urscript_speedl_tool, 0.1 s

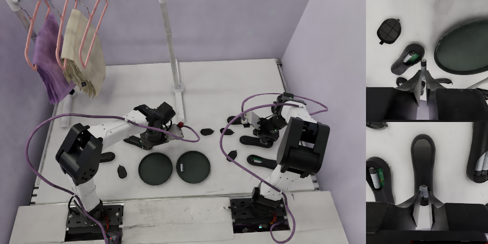R 332 929 456, -32 94 6, 17 0 99, 14. L -156 906 415, -3 99 11, 30 11 -95, 9. Camera 967, -1 86 50, 100 1 0

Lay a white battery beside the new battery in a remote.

speedl(in_tool([0.000, 0.000, 0.000, 0.00, 0.00, 0.00]), a=5) # right
rq_move(215) # right
speedl(in_tool([-0.040, -0.037, 0.015, -0.19, 0.15, 1.63]), a=5) # left
rq_move(255) # left
